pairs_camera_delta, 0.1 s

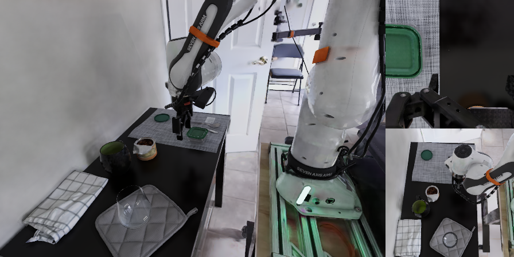R -33 21 789, 3 85 52, -32 50 -80, 83. Camera 541, -4 -85 -53

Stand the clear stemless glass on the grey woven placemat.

position x=-14 y=+11 z=-43 rotation rx=+0.5 ry=+1.0 rz=-0.3 grip=+1
